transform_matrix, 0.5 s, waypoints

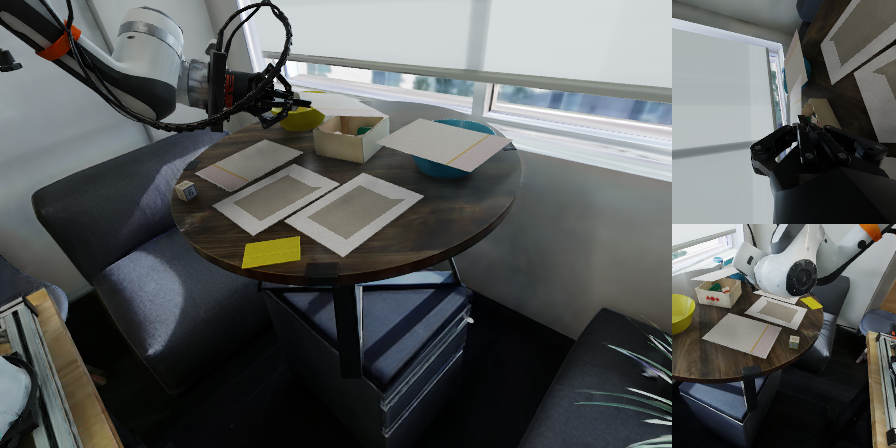R 678 4 147, 74 -59 -31, -30 11 -95, 2. Camera 232 -584 382, 51 62 -60, 71 -69 -11
matrix: -0.596 -0.301 0.744 0.678 -0.797 0.111 -0.594 0.004 0.096 -0.947 -0.306 0.147; gripper: 0.002

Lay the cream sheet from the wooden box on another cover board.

matrix: -0.951 -0.217 0.221 0.584 -0.281 0.307 -0.909 0.025 0.129 -0.927 -0.353 0.147; gripper: 0.000
